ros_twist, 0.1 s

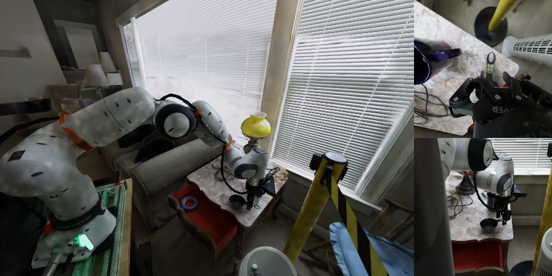R 688 -34 48, -3 -1 -100, -67 -74 3, 60. Camera 254 -460 744, 35 82 -45, 92 -39 0

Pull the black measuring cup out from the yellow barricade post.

twist: {linear: {x: 0.001, y: 0.001, z: -0.006}, angular: {x: 0.00, y: 0.00, z: 0.00}}
gripper: {position: 0.059}
